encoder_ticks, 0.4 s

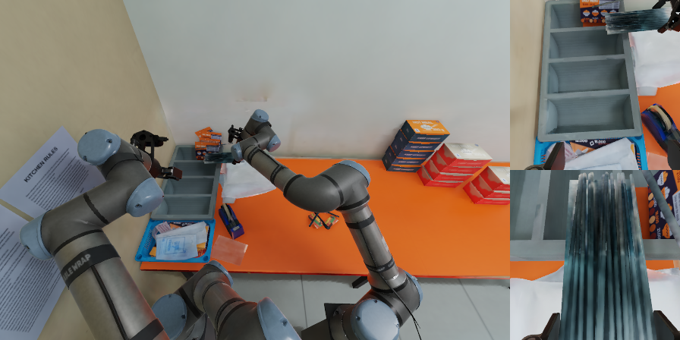R joints -55 -141 -52 -61 112 -54, 735 178 139, -1 46 -89, 100 3 0, 83. L joints -45 -54 -111 -86 70 42, 374 361 409, 46 -3 -89, -2 -100 2, 88. Camera -80 46 975, 66 1 -75, 2 -100 0
1427,439,1462,1352,3328,1438,83,1531,1436,784,1068,2847,2528,88

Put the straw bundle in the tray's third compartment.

1530,352,1580,1387,3307,1579,43,1531,1436,784,1068,2847,2528,88
